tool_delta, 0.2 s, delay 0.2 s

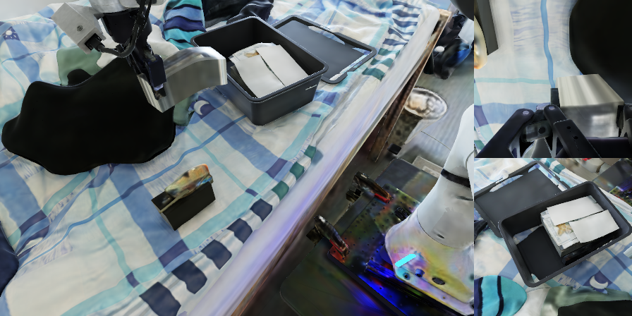R -184 370 502, 5 100 -1, -62 4 78, 50. Camera 563, -3 76 64, 100 3 0

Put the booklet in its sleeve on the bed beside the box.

R629437511495504494459
